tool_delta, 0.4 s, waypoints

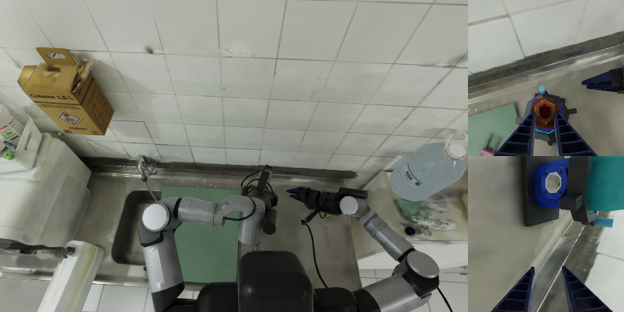R 235 1084 401, -73 59 34, -52 -81 29, 35. L 100 918 363, 24 71 66, 94 1 -34, 23. Camera 1170, -1 88 48, 100 1 0

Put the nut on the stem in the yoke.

R500500500500500500499 L495500505500500500477
